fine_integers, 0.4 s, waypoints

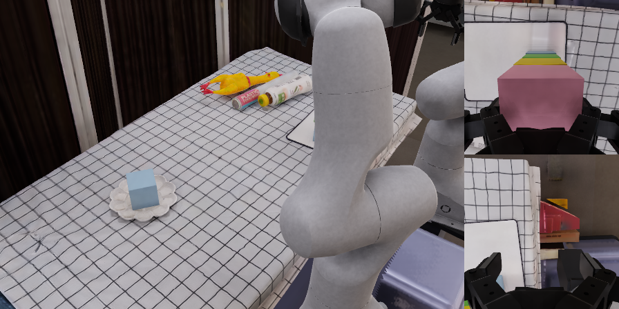R 170 -546 307, 0 0 -100, -100 -2 0, 85. L 343 -303 259, 0 0 -100, -10 100 0, 65. Camera -173 759 840, 51 -60 -62, -76 -65 0
16963,-54575,30735,-22436,21945,28,8496,34339,-30298,25865,1512,-31364,57,6474

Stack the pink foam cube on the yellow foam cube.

16966,-54574,30737,-22445,21939,33,8499,34313,-30308,26759,1490,-31374,41,8478
